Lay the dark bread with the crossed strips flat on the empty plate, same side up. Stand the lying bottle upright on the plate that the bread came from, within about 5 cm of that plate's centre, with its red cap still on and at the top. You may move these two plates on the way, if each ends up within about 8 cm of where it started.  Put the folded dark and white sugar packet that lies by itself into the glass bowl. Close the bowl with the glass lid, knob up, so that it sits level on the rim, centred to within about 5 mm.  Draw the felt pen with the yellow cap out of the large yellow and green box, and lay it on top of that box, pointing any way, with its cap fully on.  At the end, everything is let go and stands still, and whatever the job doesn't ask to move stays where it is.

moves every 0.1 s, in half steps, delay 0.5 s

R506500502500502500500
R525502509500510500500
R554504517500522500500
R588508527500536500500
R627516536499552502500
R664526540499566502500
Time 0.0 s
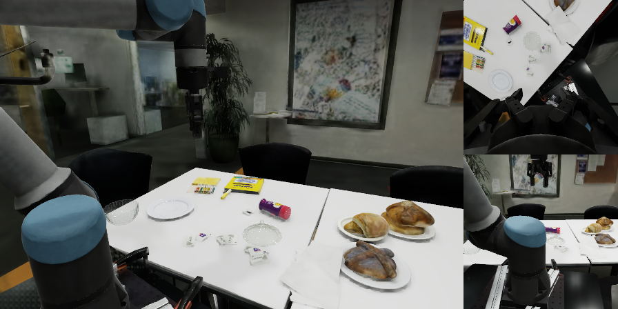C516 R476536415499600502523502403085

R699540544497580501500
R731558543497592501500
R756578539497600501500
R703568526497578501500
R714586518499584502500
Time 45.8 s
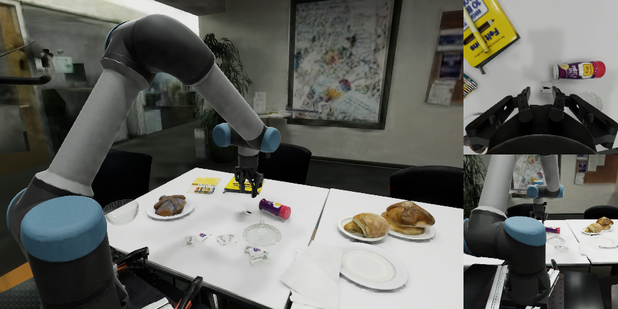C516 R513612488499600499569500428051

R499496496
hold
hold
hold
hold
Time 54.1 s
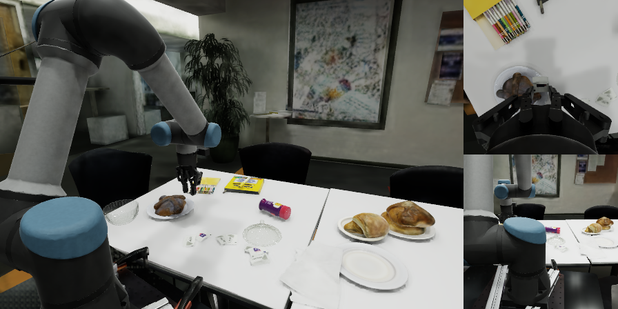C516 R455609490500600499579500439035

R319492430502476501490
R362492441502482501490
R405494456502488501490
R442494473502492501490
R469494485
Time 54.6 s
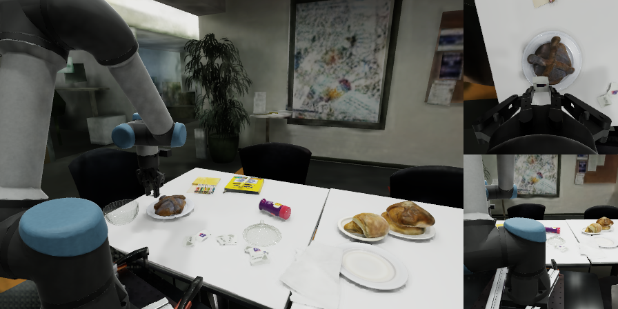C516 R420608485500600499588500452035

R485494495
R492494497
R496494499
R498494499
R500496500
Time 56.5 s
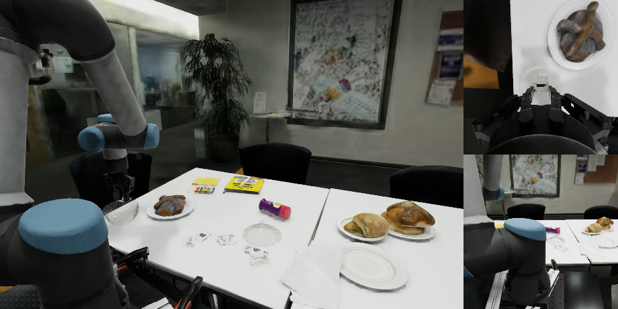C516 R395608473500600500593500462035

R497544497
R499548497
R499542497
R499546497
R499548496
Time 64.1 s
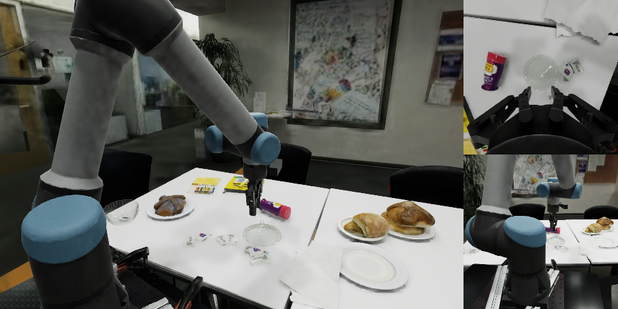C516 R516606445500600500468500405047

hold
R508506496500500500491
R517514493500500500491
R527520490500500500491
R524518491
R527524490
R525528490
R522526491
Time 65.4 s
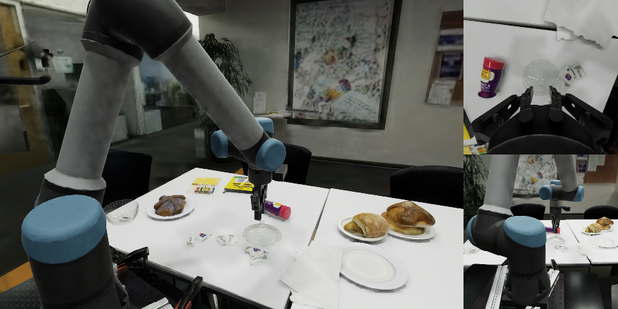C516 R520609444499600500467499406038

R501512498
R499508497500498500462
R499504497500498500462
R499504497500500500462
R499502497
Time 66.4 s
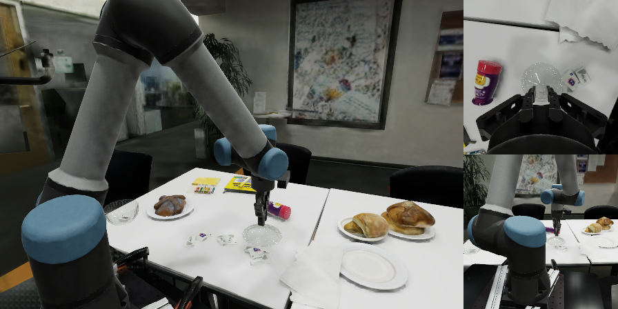C516 R522615444500600500467500405026

R497502497
R497502497
R497502497
R497490497
R497478497
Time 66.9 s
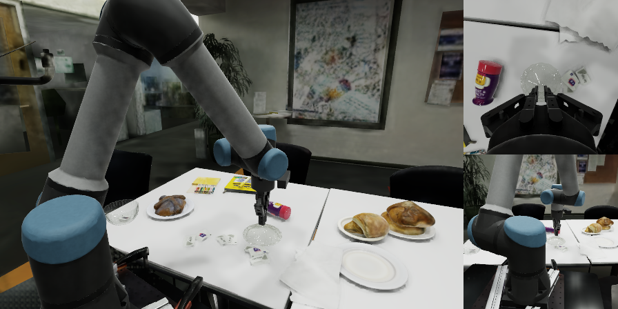C516 R522615444500600500467500405013

R497466497
R498456499
R500448500
R502446501
R504444501
R503442503
R505442504
R505440504
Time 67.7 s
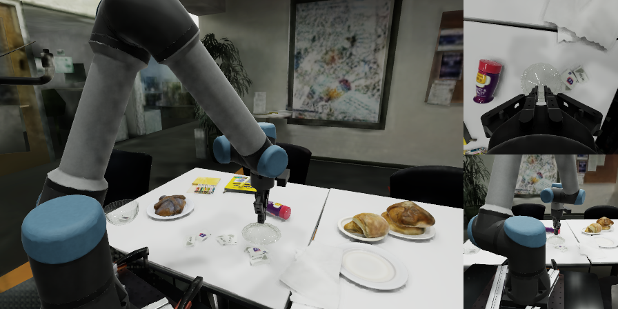C516 R521612443499600500467500405013

R503440503
R503442503
R503454503
R503466503
R504476501
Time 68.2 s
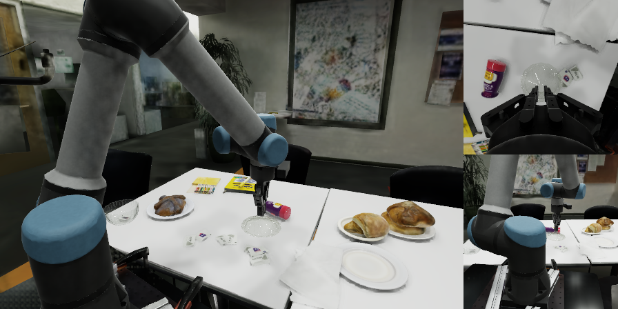C516 R521606443499600500467499405013

R504482501
R504488501
R504492501
hold
hold
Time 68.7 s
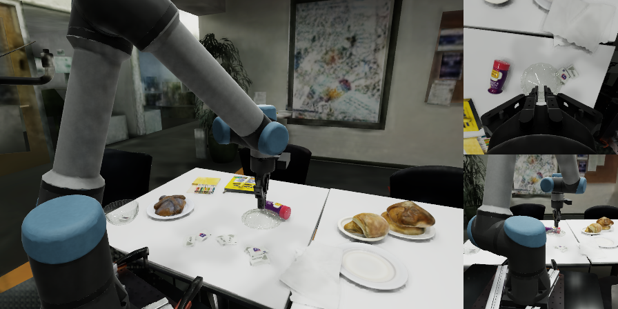C516 R521600443499600500467499405013

hold
hold
R500504500
R500504500
R498504499
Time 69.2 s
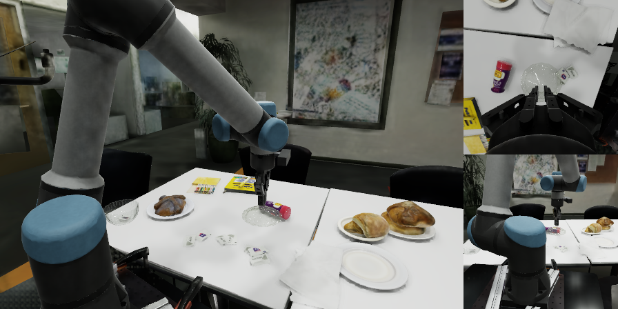C516 R522597443500600500467500405013

R498504499
R498504499
R498504499
R489504507
R462502531500496500490
R420502565500490500490
R367500602500482500490
R310498633500476500490
R252496651500470500490
R293496620500474500490
R254494617500472500490
R315494581500478500490
R268492582500474500490
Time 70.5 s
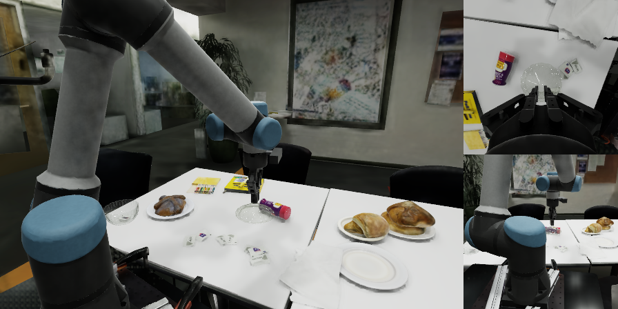C516 R514598450500600500471500404013

R219492576500470500490
R266492558500476500490
R225492546500472500490
R296492526500480500490
R261492512500476500490
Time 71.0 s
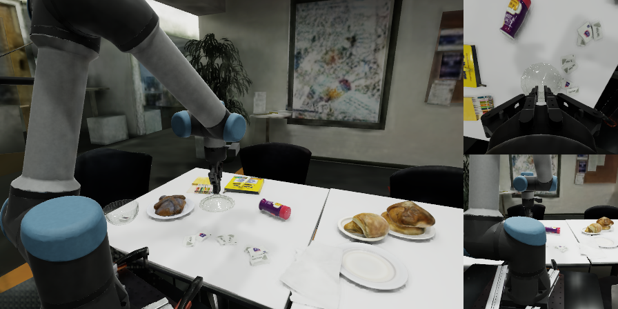C516 R481598469500600500484500401013

R239492496501472498490
R287492491501478498490
R276492479501476498490
R289492468500478500490
R303492463500480500490
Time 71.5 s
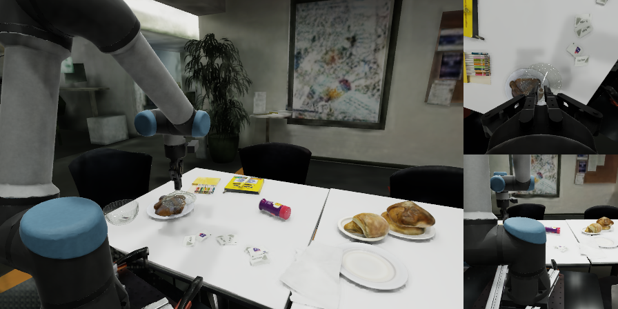C516 R444597478500600500498500400013

R343492464500484500490
R393492473502488501490
R436492482502492501490
R465494490
R483494494
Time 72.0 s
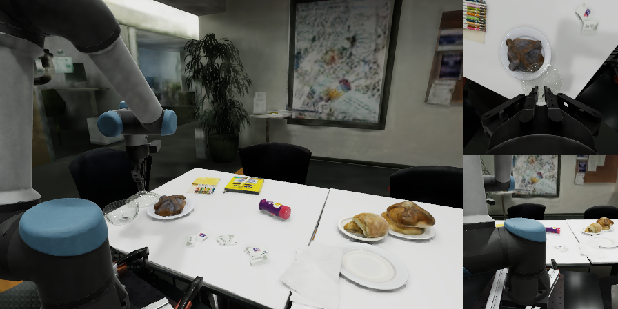C516 R411597477500600499510499401013

R491494497
R494494498
R496494499
R498496499
hold
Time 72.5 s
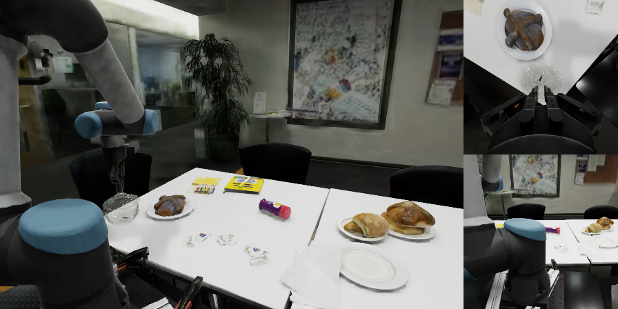C516 R395597473500600499516499401013

hold
hold
hold
hold
R502512501
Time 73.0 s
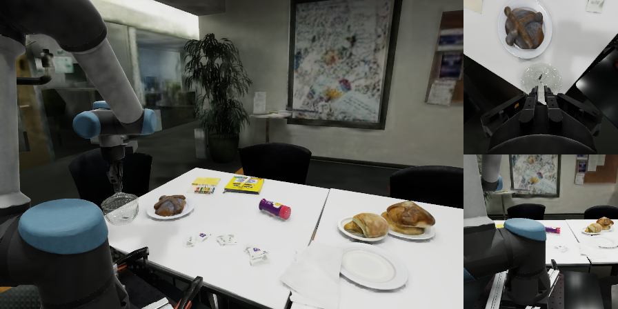C516 R394596473500600500517500401013

R502520501
R502528501
R500534500
R501530498
R501528498
R501526498
R501520498
R501516498
R501512498
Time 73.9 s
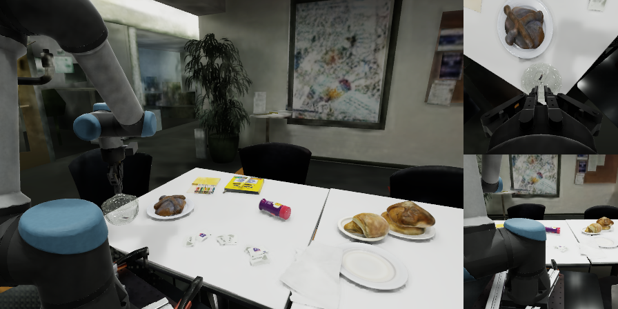C516 R394598473500600501517501401013

R501510498
R501508498498500499529
R501504498498500499529
R500502500498500499529
R500500500500500500529
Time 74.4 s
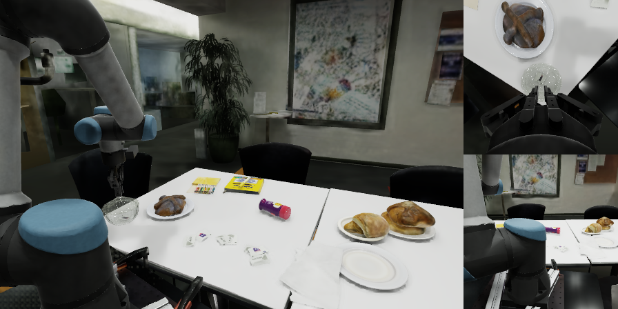C516 R394601473500600501517501401013

R500498500500500500522
R501498503500500500507
hold
hold
hold
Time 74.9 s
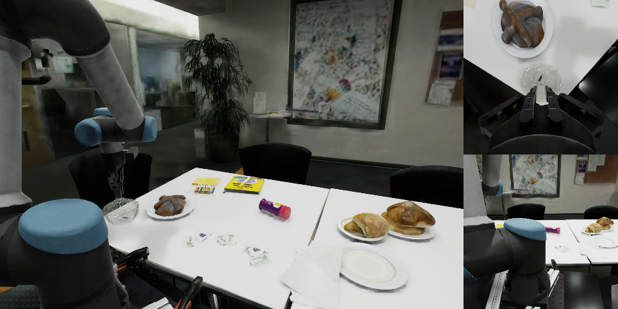C516 R394602473500600500517500401028

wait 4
R500488500500500500540
R500476500500500500540
R500464500500500500540
R500454500500500500540
R500448500502500501531
R500458500502500501516
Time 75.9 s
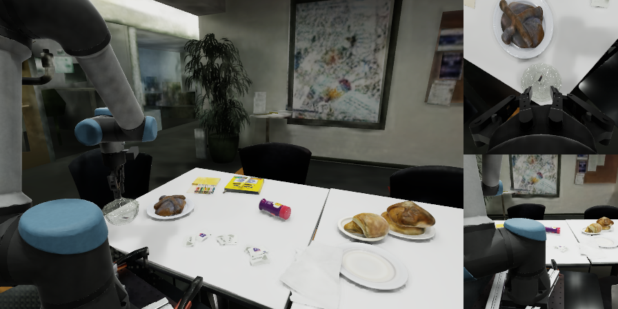C516 R394602473500600500517500401042

R500468500
R498480499
R497488501
R497492501
R497492501
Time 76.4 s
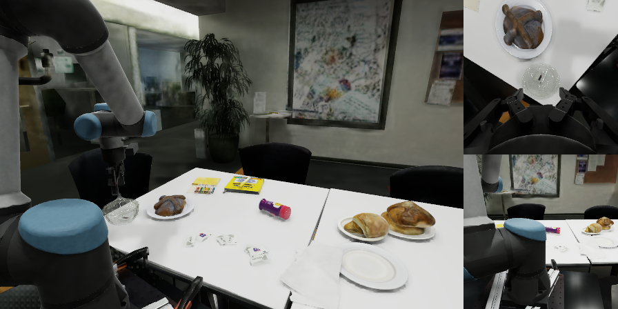C516 R394598473500600499517499401082

R497494501
R498496499
R500498500
hold
hold
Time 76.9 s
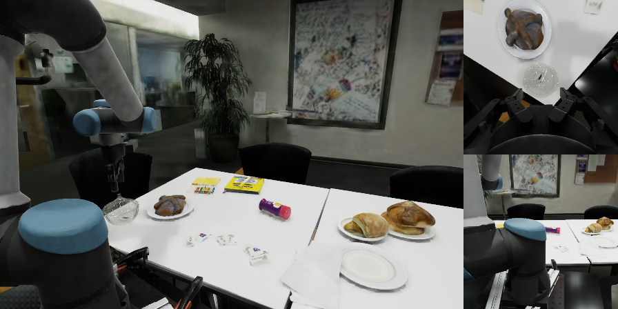C516 R394595473500600499517499401085

hold
hold
R507502505498502499500
R531506519497508503500
R569512539495516509500
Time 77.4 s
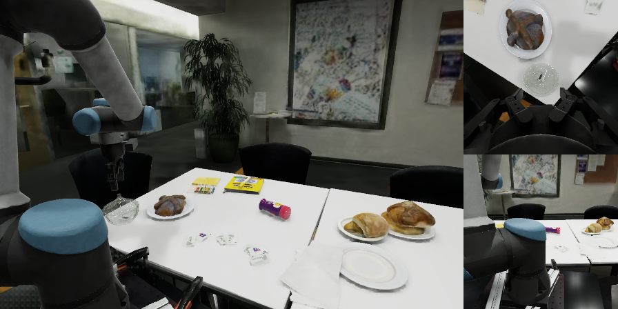C516 R394594473500600500517500401085

R617520564493524514500
R670528583492534523500
R725534596492544529500
R689528577495536526500
R729532574496542530500
R772536565499548534500
R724530549499540527500
R773534538503548533500
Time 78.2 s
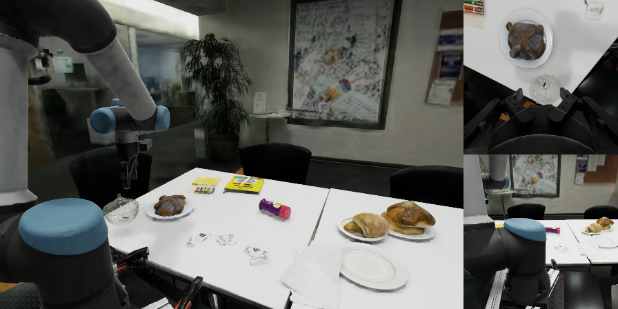C516 R406596480494600498507499400085

R705526521502536524500
R755532509507544528500
R803536487510552531500
R753530485510542527500
R792532460514550528500
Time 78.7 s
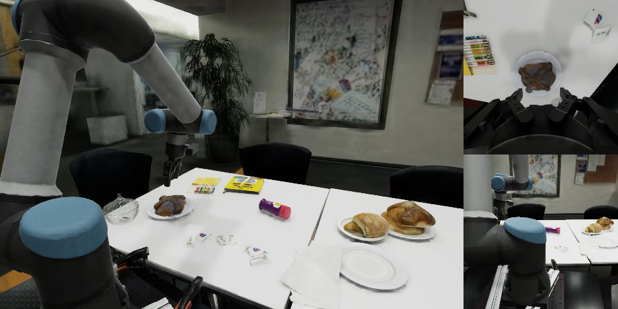C516 R441600491478598500485497401085

R714526463510536520500
R746528440514542522500
R766530417517546523500
R715526429514538520500
R726526412517540519500
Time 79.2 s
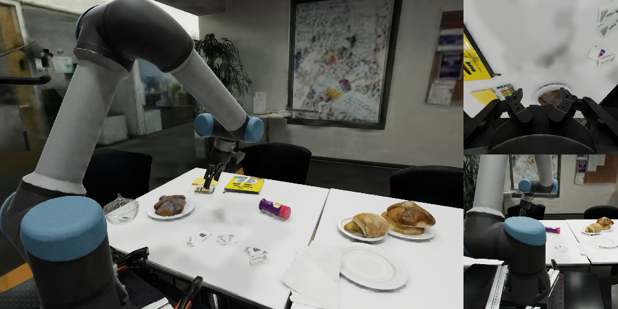C516 R480603493466593510463497407085

R711526404516538516500
R692524404516536514500
R654522416513528511500
R605518441510520508500
R562514462504512506500
